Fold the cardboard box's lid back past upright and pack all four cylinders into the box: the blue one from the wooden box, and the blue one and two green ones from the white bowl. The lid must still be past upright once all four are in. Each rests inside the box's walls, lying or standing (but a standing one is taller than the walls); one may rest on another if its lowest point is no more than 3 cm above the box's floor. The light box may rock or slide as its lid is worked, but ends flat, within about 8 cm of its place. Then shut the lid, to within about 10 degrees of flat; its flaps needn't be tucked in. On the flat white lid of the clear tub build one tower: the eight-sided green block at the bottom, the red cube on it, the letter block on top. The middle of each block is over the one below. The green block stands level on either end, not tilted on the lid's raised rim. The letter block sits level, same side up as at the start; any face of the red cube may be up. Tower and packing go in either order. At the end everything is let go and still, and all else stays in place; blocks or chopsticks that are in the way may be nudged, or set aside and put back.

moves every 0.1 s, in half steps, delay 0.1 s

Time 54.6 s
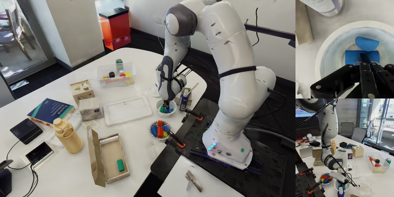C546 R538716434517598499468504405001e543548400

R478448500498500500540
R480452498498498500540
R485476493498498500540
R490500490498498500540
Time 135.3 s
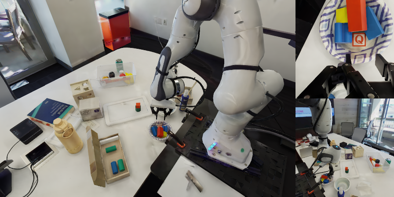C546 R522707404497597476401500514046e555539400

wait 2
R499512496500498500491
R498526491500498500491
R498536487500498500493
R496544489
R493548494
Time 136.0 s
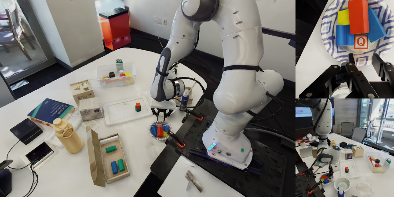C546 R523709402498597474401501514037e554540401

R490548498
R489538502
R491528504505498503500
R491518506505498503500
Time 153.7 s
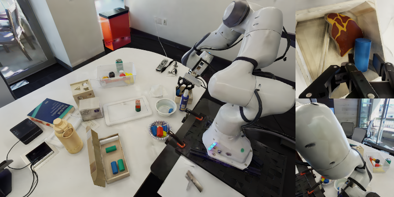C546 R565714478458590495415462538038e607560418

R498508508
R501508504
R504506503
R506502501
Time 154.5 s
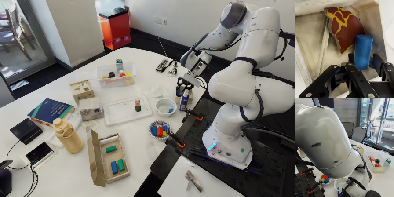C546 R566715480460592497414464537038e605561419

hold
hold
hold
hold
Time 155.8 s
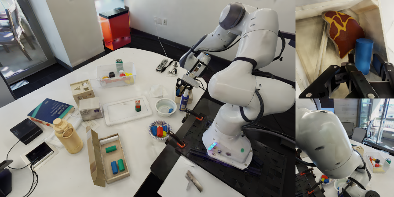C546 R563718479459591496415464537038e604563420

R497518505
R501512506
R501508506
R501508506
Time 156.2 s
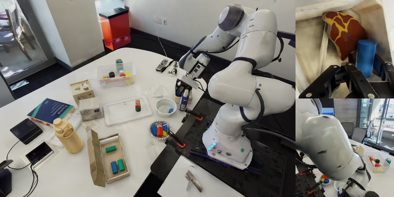C546 R563719479459591496415464537038e604564421

R501508506
R501506504
R502506502
hold
hold
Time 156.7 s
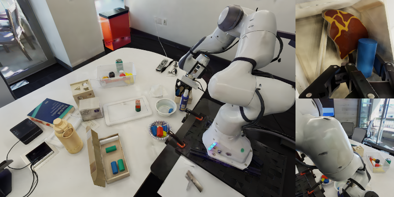C546 R563720479460591497415464537038e604565421

hold
hold
R502500500502500500462
R502500500502500500462
R500500498502500502465
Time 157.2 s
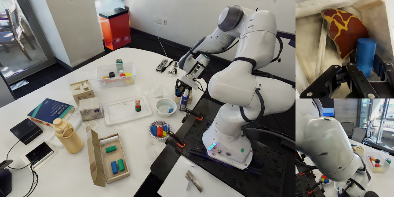C546 R563720480460591497415464537035e604565421

R500498498500500502471
R500498498500500502471
R500498498500500502471
hold
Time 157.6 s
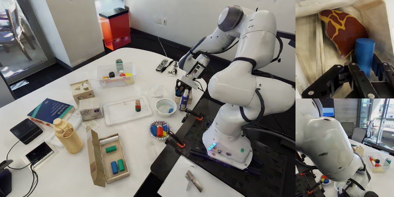C546 R563720480460592497415464538029e604565421

hold
hold
hold
R504490493
R508482489
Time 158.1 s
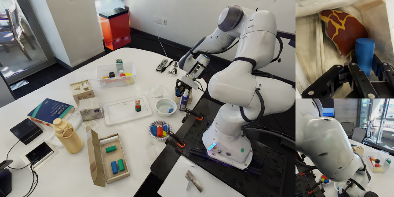C546 R563720480460591497415464538029e604565421

R513470486
R516458483
R514436482
R511418484
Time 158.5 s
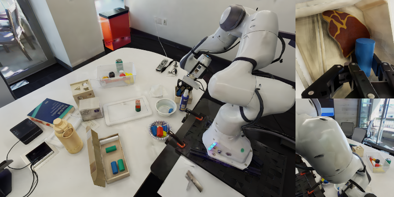C546 R565720480459591498415463538029e606565421

R505406485
R499402484
R498422481
R498444479
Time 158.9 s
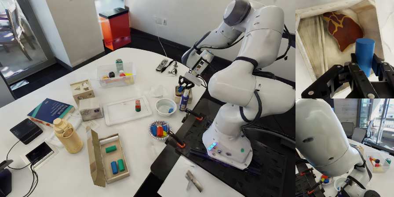C546 R566710480459591499415462537029e607558417

R496464479
R496476479
R495480483
R497480487
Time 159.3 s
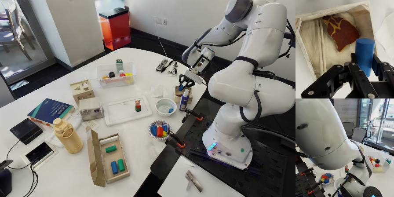C546 R566707479459591498415463537029e606554416

R499482494
R500488498
R500494500
hold
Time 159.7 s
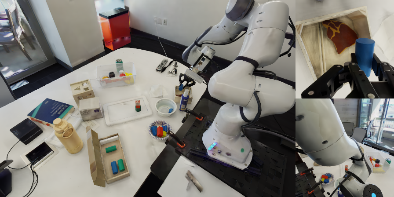C546 R566704477459591497415463538029e606551414

R500504502
R500506502
R500506502
R500506502
R500506502
R499506504
R499506504
R499506504
R475492491504492499490
R451478480507486497490
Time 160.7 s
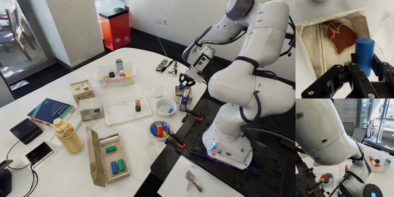C546 R566704477459591497415463538029e605551414

R413464456513474497490
R389454434518464491490
R374448407525450487490
R367446389528440483490
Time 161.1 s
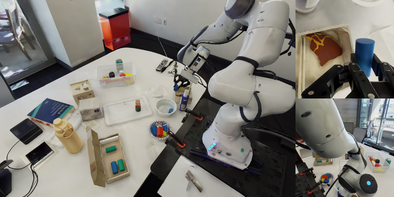C546 R552701472458591496412460528029e602548413

R373448374532432482490
R380452369534426482490
R389460365534420482490
R395466364534416482490
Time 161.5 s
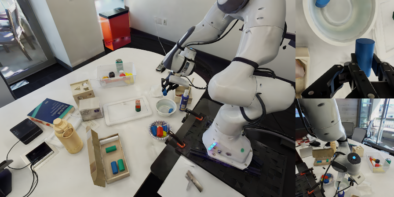C546 R529696454464593495407463494029e589542410

R397472363536412483490
R397474363536410483490
R401480364536408483490
R403482366534406484490
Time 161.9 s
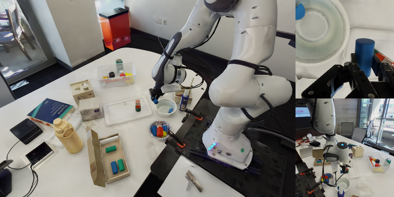C546 R511694431472596494417472451029e572537404

R402486368533404486490
R402488370531404488490
R402494372529406490490
R400498371527408489490
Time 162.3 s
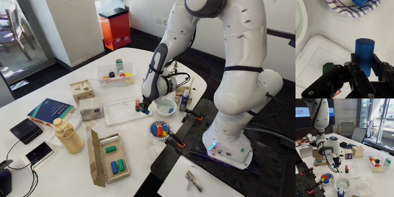C546 R496695411480598494443483420029e553535394

R397504373522410490490
R391508372520412492490
R389518371516418491490
R389528373514422491490
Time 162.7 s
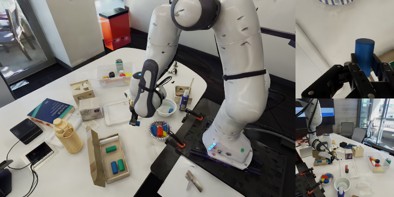C546 R480696385488599496487495401029e535535374

R387542375512428492490
R384550376510434492490
R388556387507448493490
R392560398507460495490
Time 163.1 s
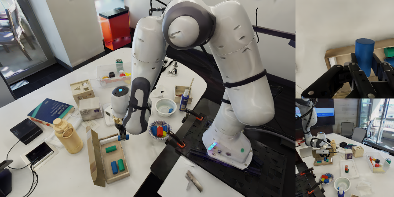C546 R467699365493600497517498401029e527538361

R407556426507474497490
R423552448506484499490
R446538477506492501490
R464524495506494501490
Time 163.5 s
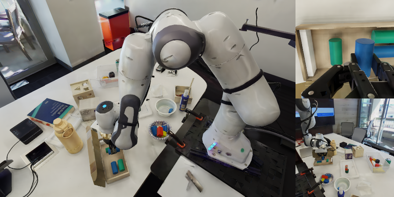C546 R454707348496600497532498405029e518547352

R476512505504496501490
R482504509
R484500507
R487498505
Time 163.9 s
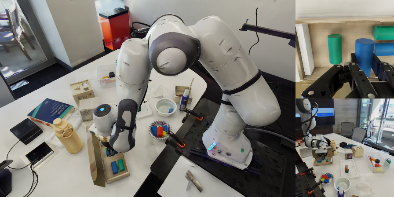C546 R452709348496600497533499405029e516550351

R489500504
R494502501
hold
hold
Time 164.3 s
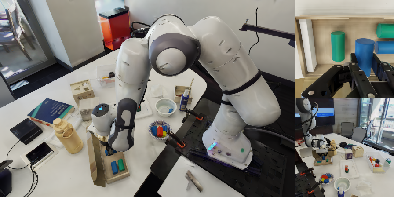C546 R450709349496600498534500406029e516551351

hold
hold
hold
hold
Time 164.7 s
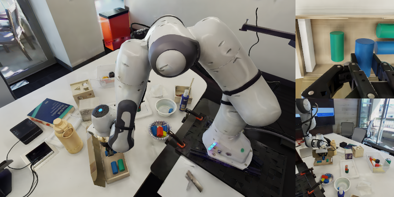C546 R450709348496600498534500406029e516552350

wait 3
R502516498500502500490
R505536497500504502490
R502552498
R496564497
R492562498
R490554500
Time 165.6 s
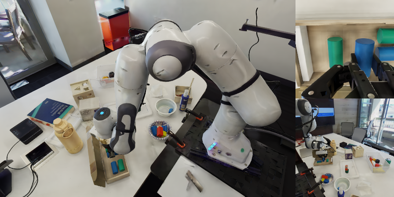C546 R452715348497600498533499405029e514555350

R490546500
R490538500
R490526500
R490516500
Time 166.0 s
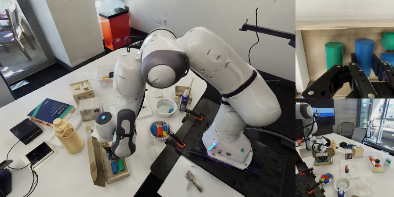C546 R452722348497600498532499405029e511560350

R490508500
R492504498
R494504499
R498504500
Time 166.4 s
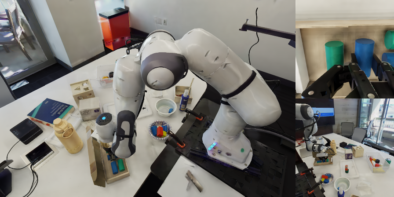C546 R451723348496600498533500405029e511562350

hold
hold
hold
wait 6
R502504500500500500514
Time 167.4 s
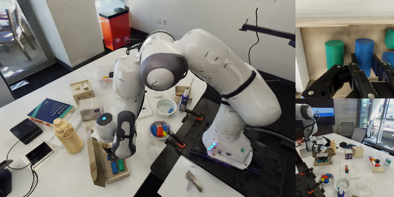C546 R451723348495600498532500405029e511562350

R502504500500500500508
R502504500500500500508
hold
hold
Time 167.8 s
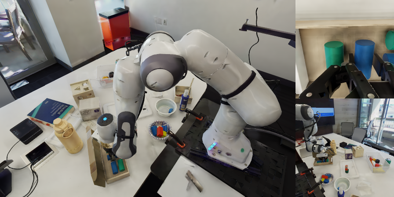C546 R451724348495600498532500405037e510563350

R498492500
R498490500
R500492500
R502492500
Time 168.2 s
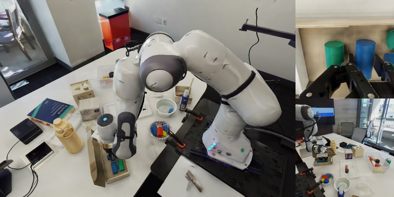C546 R451724348494600498532500405037e510563350

R504494501
R504494499
R508474500
R510456500
R515430499
R518410500
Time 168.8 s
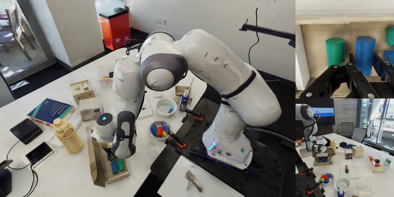C546 R450723348494600498533501405037e510562350

R523392497500500498507
R526378495500500498507
R531354488499500496505
R532332482
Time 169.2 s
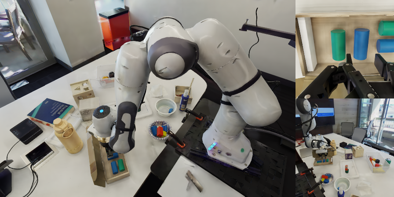C546 R449708348493600499532501405044e517550350

R537312471
R541300461
R549300451502496500500
R554304444506490501500
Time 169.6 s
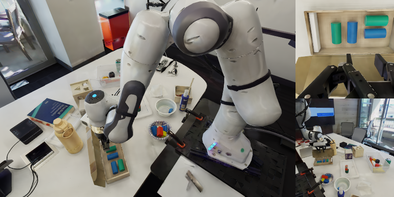C546 R450683345494600499533501405044e531533348

R561318431524468505506
R563328421540448506506
R565360409552434505505
R565386401556428503500
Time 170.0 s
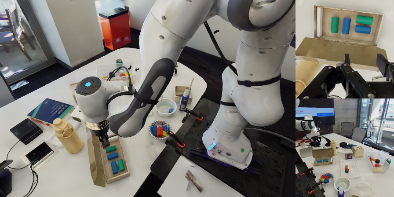C546 R455656335492599511549514414050e550519343

R556438397560426498500
R546478393563424492500
R529528400566426487500
R511560406567428481500
